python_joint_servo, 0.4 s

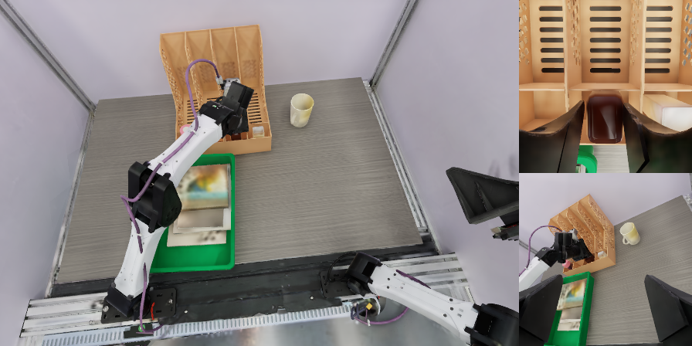R joints 47 36 111 -79 44 35, 87 -359 479, 100 6 -5, 2 -85 -52, 89. L joints -36 140 132 -45 -25 -28, 509 1 111, 69 1 -72, 1 -100 -1, 38. Camera -49 -38 826, 46 -3 -89, -10 -99 -2
right.servo_j([0.816, 0.624, 1.931, -1.387, 0.761, 0.608])
right.gripper.move(0.089)
left.servo_j([-0.630, 2.441, 2.311, -0.787, -0.428, -0.488])
left.gripper.move(0.038)

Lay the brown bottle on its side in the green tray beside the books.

left.servo_j([-0.677, 2.238, 2.271, -0.826, -0.521, -0.400])
left.gripper.move(0.000)
